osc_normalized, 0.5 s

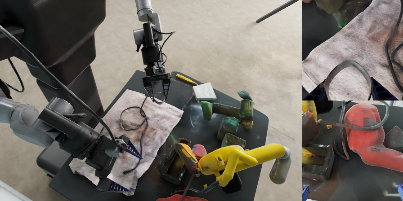R 346 -216 153, 82 13 -56, 15 -99 -1, 103. L 269 137 72, 49 -62 -61, -79 -62 0, 52. Camera 494 -397 804, -27 55 -79, 90 44 0

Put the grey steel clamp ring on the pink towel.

[0.000, 0.000, 0.000, 0.000, 0.000, 0.000, -1.00, -0.055, -0.386, 0.049, -0.007, 0.004, -0.275, 0.78]
